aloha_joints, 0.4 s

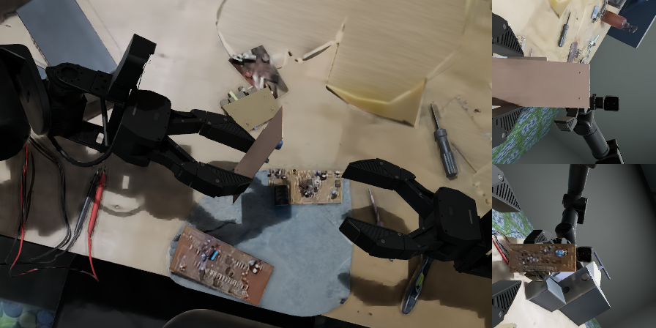R joints -40 -82 89 -112 -81 -21 58, 284 -121 188, 1 100 -1, 87 -1 -50, 85. L joints -41 66 -77 -115 72 5 -37, 297 8 157, -3 -98 -21, -86 -8 50, 64. Camera 153 66 854, 20 -8 -98, 24 -96 13
[-0.717, 1.158, -1.338, -2.016, 1.261, 0.094, -0.639, 0.60, -0.699, -1.424, 1.557, -1.958, -1.416, -0.367, 1.008, 0.79]

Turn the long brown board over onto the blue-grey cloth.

[-0.526, 1.084, -1.367, -1.928, 1.215, -0.224, -0.718, 0.22, -0.708, -1.336, 1.552, -2.015, -1.371, -0.330, 0.873, 0.80]
